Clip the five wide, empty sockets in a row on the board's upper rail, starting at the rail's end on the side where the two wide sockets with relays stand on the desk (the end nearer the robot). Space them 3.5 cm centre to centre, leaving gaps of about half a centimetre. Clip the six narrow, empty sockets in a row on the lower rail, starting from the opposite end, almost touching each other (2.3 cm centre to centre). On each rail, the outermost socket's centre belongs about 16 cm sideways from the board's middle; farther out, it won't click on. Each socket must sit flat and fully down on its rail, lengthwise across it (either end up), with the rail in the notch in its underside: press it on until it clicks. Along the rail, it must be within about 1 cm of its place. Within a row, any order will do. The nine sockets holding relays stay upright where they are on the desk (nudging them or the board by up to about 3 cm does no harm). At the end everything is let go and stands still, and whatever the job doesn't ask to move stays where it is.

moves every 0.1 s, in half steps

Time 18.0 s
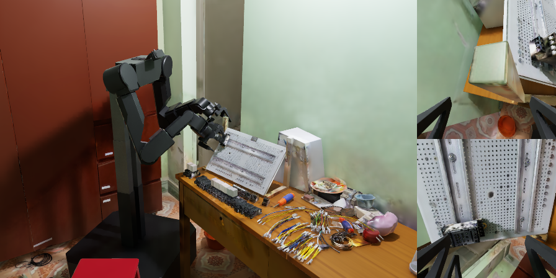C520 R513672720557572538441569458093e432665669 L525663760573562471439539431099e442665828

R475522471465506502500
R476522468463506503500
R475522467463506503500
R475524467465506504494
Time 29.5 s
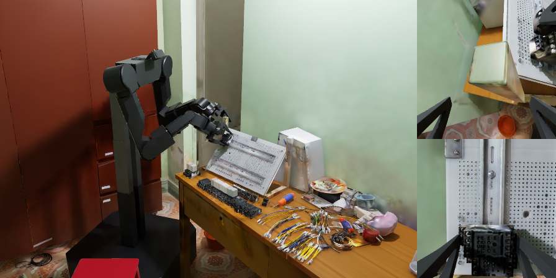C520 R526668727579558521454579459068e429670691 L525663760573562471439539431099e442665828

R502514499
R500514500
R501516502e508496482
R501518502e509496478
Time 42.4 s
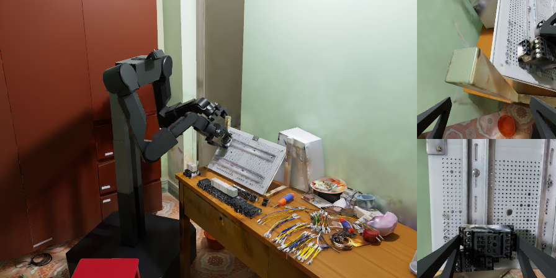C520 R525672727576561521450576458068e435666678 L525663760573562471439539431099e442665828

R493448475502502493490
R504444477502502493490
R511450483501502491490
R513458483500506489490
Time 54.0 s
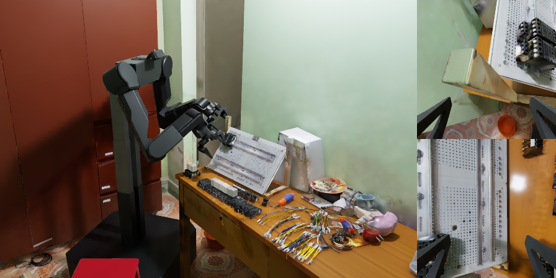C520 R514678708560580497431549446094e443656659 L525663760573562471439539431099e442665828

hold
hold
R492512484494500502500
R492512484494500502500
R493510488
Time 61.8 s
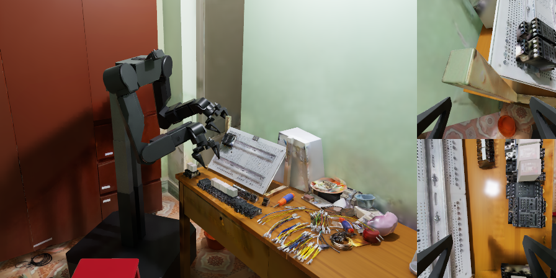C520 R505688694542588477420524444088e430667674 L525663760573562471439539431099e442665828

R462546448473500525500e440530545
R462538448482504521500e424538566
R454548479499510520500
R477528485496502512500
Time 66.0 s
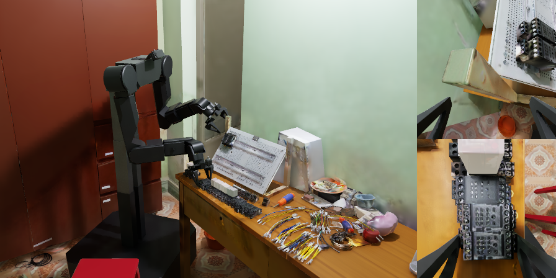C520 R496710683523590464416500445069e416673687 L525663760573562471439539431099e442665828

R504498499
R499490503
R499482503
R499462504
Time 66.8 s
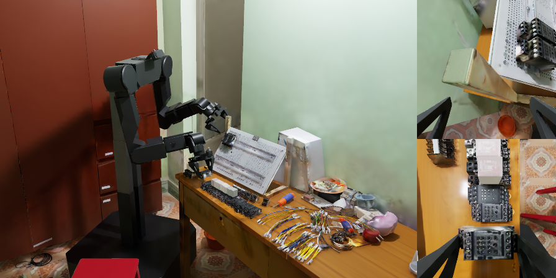C520 R499697685528590466417505444069e419673687 L525663760573562471439539431099e442665828

R556446560518496474490e526496548
R548458561522500477490
R556452554521498475490
R565442561523496470490
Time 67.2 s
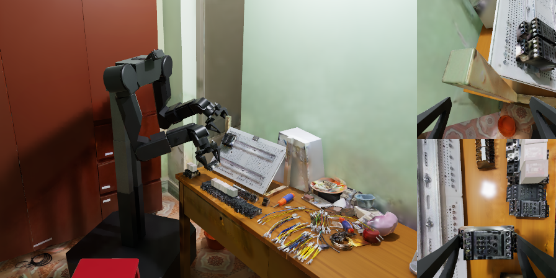C520 R509690695544587478421525444069e424672693 L525663760573562471439539431099e442665828

R568434569526496467490e539488520
R563434567528496466490e535490515
R556432550522494466490
R546436545524496468490
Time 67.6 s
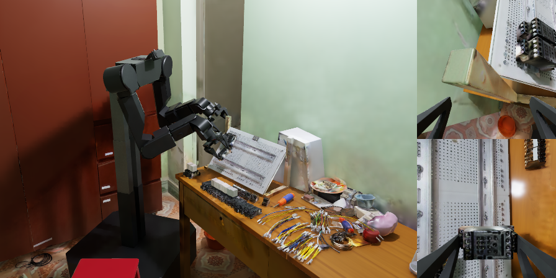C520 R522678706563577494432551447069e429670696 L525663760573562471439539431099e442665828

R539438550529498468490
R532444541528498471490e501498519
R511474524518500485490e502500487 Le500500500
R510478511510498486490
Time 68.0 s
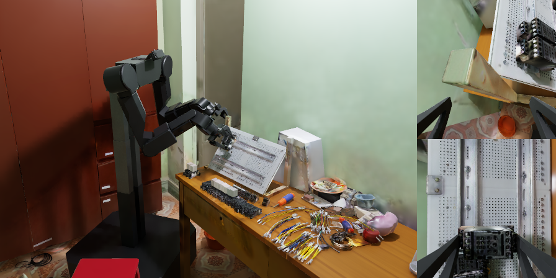C520 R528670714575566506443568455069e430670700 L525663760573562471439539431099e442665828

R512480509507498489490e503500490 Le500500500
R516472520514500486490
R520478525510498488490
R514494520509500495490e506498500
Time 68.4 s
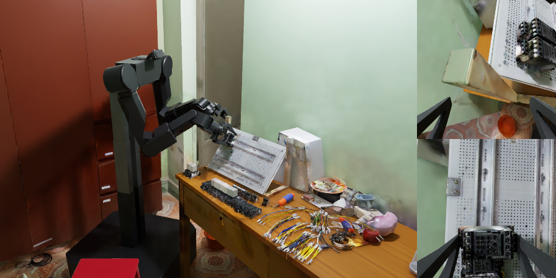C520 R532666717581558510450576458069e430669700 L525663760573562471439539431099e442665828

R508506523508500499490e508498486
R509504512
R507510508
R505514515
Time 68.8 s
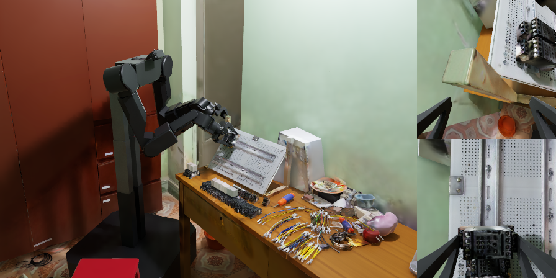C520 R534666718582557510451577460069e432669698 L525663760573562471439539431099e442665828

R504514516e508498480
R502512516e509498473
R504504505
R503506501
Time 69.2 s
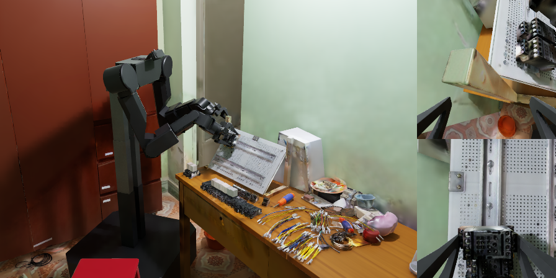C520 R534667720582557511452578460069e433669695 L525663760573562471439539431099e442665828

R500508506
R500506506e503500490
R500506506e503500490
hold
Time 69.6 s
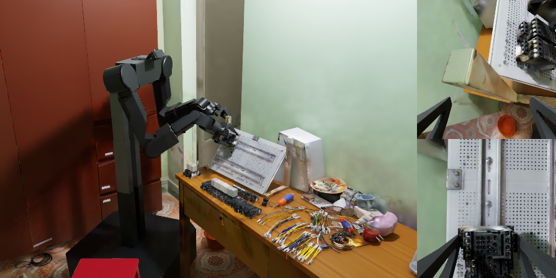C520 R534668721581557512451578460069e433668694 L525663760573562471439539431099e442665828

hold
hold
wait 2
R499502504
R500504506
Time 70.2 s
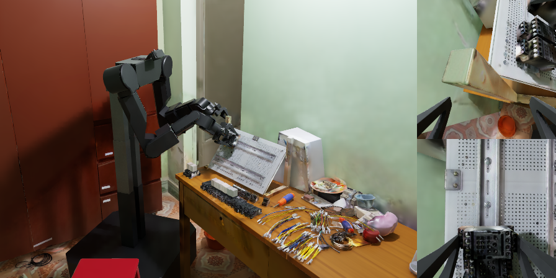C520 R534668720581558511451577460069e433668694 L525663760573562471439539431099e442665828

R501506508
R499508509e503498486
R500508511503500501490e504498482
R500502506
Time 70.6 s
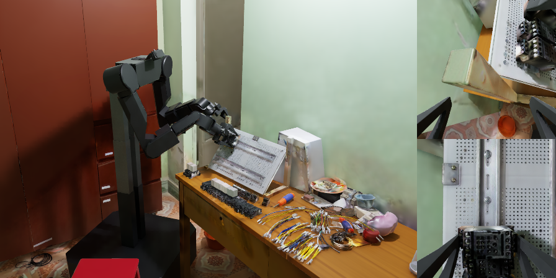C520 R534669723581557512451578461069e434668693 L525663760573562471439539431099e442665828

R504502499
R501504504
R501504504
R502504506e510496479
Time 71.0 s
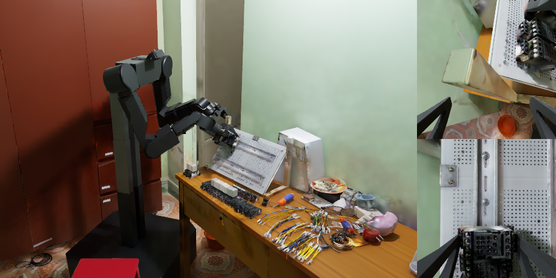C520 R535670722581558511450578461069e434668692 L525663760573562471439539431099e442665828

R502502506e510494475
R504500499
hold
R499504504
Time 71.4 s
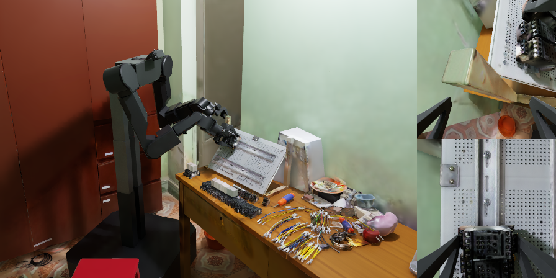C520 R535670722581557511451577461069e436667690 L525663760573562471439539431099e442665828

R499502504
R499500504
hold
R499500504
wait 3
R499498503
hold
R501498504
R502500506
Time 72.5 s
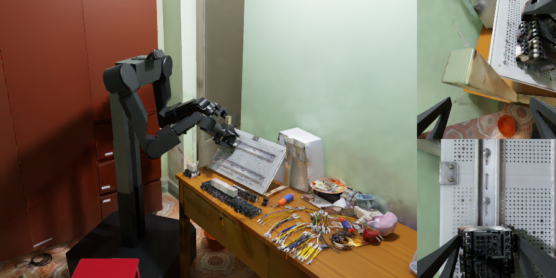C520 R535670723581558511450577460068e436667690 L525663760573562471439539431099e442665828

R500502506
R500506506e507496485
R501506508e509494484
R501506508
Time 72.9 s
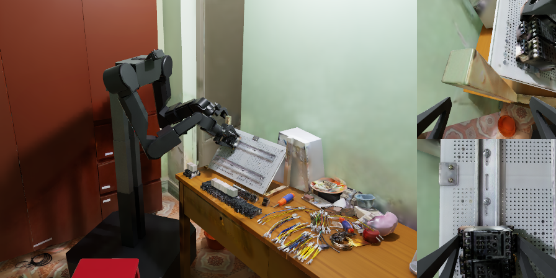C520 R536671723581557510450577461068e437667688 L525663760573562471439539431099e442665828

R501508508
R501508508
R501508508
R502508510e509496488
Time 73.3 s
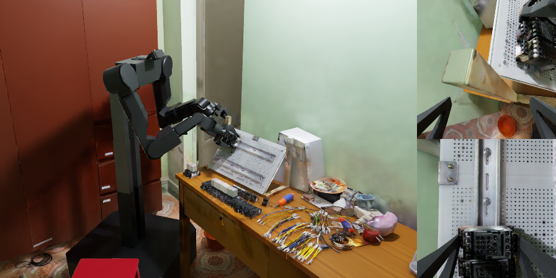C520 R536671723582557510450578461068e437667688 L525663760573562471439539431099e442665828

R502510510e510494486
R502510512
R498512507
R496514506
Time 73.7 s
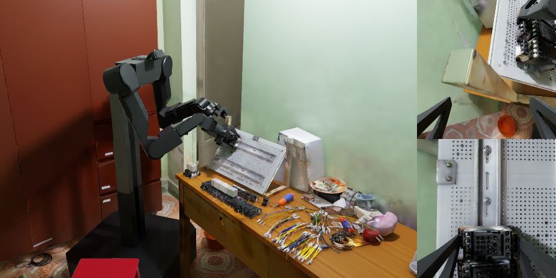C520 R537672724581557510451578461068e438666686 L525663760573562471439539431099e442665828

R496514506
R496512506
R496512506
R496512506
R495512504
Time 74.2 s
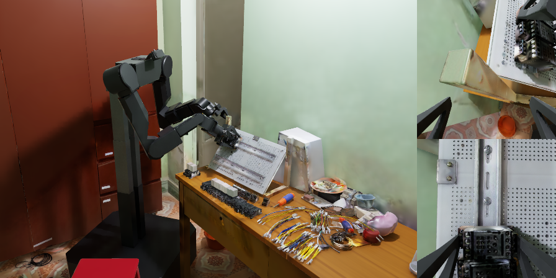C520 R537672724582557511451578460068e438666686 L525663760573562471439539431099e442665828

R497510503
R497508503
R497508503
R496508501
R497508503
R497508503
R497508503e502498493
R497508503e502498493
R498506505
R497504503
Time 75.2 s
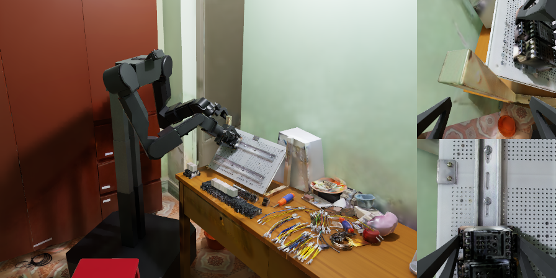C520 R537672724582556510451578461068e439666685 L525663760573562471439539431099e442665828

R498504505
R499504504
R499504504
R498504505
R499504503501500502504
R499502503
R501502502501500502527
R500502500501500502527
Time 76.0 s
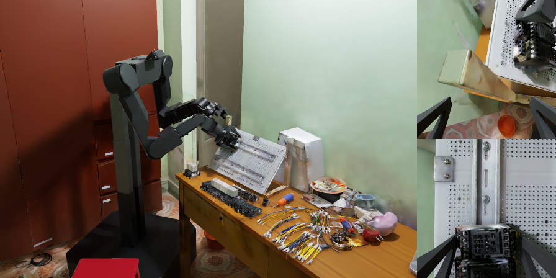C520 R537672725581557511451578461076e439666685 L525663760573562471439539431099e442665828

R501498497500500500518
R502488495
R502488495
R501490496
R501492496
R497486491
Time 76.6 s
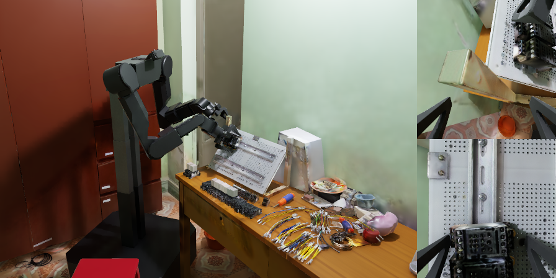C520 R537674725580558512450577460093e439666685 L525663760573562471439539431099e442665828

R491478488
R480466480
R471460468
R468476452491502505500e503490450
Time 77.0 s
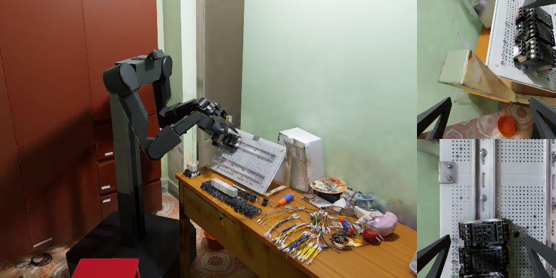C520 R532670722579561511448576461093e438665682 L525663760573562471439539431099e442665828

R465498445484502514500e512484445
R474516439475502520500
R479524444474502522500
R490516467483500512500
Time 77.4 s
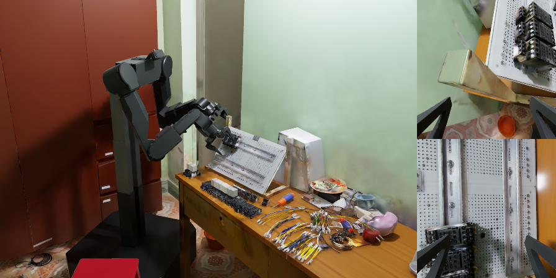C520 R525674712568573502436561453093e441662673 L525663760573562471439539431099e442665828

R489520459483502512500
R476536447478502523500
R484530450479502518500
R485528446480502516494
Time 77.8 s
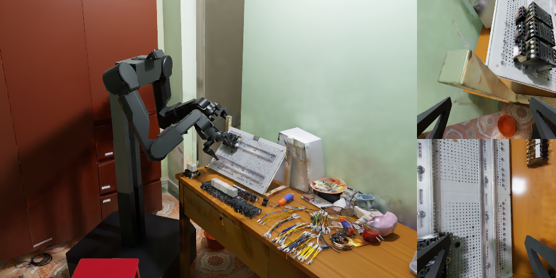C520 R521679704560580493430548447093e442660668 L525663760573562471439539431099e442665828

R472536446480502522494
R460546461484502527500e478518521
R447568466486502531500e471518508
R450562461484502527500
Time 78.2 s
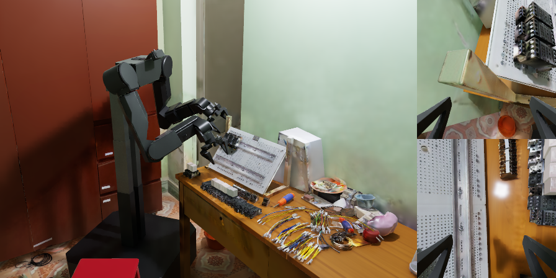C520 R516684695549586484424532444088e439662669 L525663760573562471439539431099e442665828

R453552447482504526500
R453546430479504525500
R454548434481504524500
R458540439480502520500
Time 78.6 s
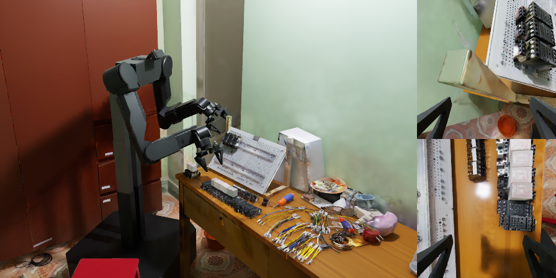C520 R507691685535590474420514442088e436662664 L525663760573562471439539431099e442665828

R470532458487502516500
R477528466490502512500e436546553
R479526471492502514500e427558580
R459548494511512517500
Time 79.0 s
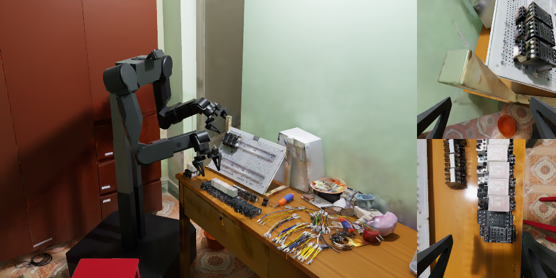C520 R503695679528590468419504441088e428667669 L525663760573562471439539431099e442665828

R472534489500504513500
R490512478498504505500
R495512485
R495518487499502504500e482512532
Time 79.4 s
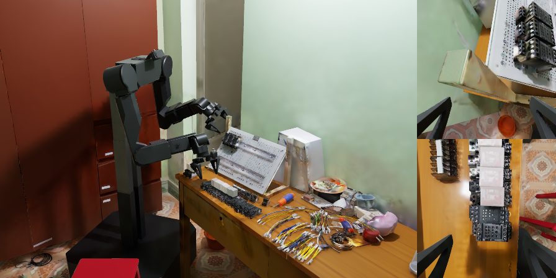C520 R502698677526591467419501441088e425669672 L525663760573562471439539431099e442665828

R495522491504502505500e481514537
R486530503509506507500
R489528504505502509500
R492520496502502506500
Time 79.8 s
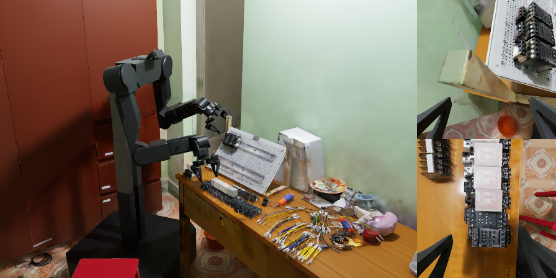C520 R502701676523592468418500442088e423670676 L525663760573562471439539431099e442665828

R496514499
R496508499e494504513
R494508500e494504513
R492510503
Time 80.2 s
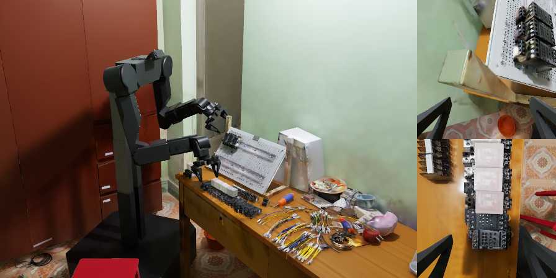C520 R502701676523592469418501442088e423670676 L525663760573562471439539431099e442665828

R491510503
R494508502
R496504501
hold
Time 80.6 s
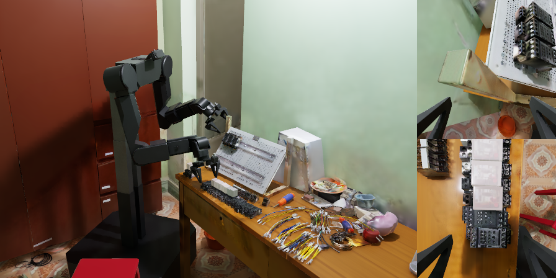C520 R501702676522593469418500442088e422670677 L525663760573562471439539431099e442665828

hold
hold
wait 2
R500506500
R500510500
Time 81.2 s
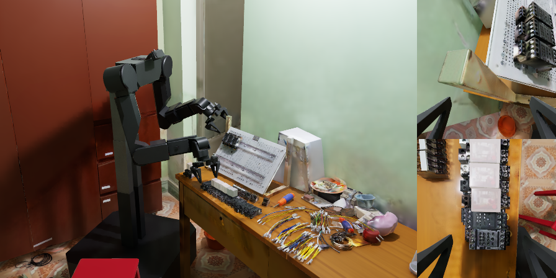C520 R501702675522592468418500443088e422670677 L525663760573562471439539431099e442665828

R496518501503502501500
R494526502
R496528501
R497528503
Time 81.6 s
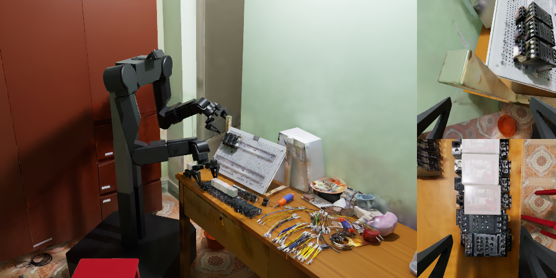C520 R501707675522592468418500443088e421671679 L525663760573562471439539431099e442665828

R497522503
R498518505
R499510503503500501491
R499506503503500501491
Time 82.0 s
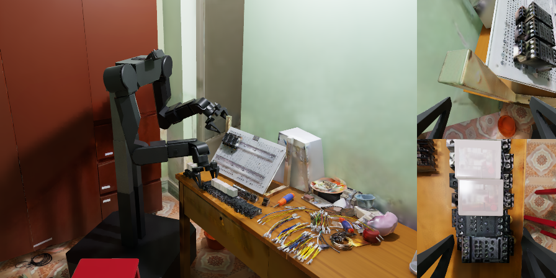C520 R500709675521592468417500444081e421671679 L525663760573562471439539431099e442665828

R501502502503500501495
hold
hold
hold
R503500501500500500476
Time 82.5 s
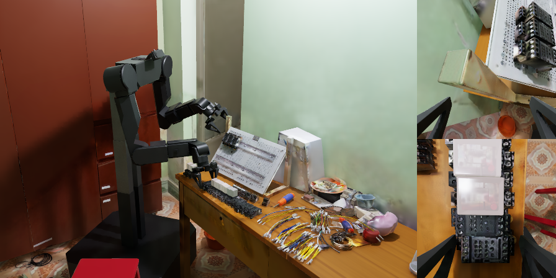C520 R500709675521593469417500444078e421671679 L525663760573562471439539431099e442665828

R503498501500500500476
R503498501500500500486
R503498501499500498487
R503498501500500500487
Re504498492
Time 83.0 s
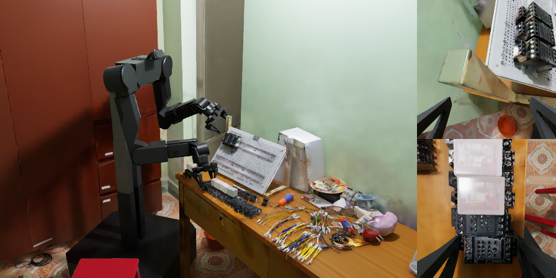C520 R500710676521593469417500444068e421671680 L525663760573562471439539431099e442665828

hold
R498494501
R498484501497498499490
R499460503494498496490
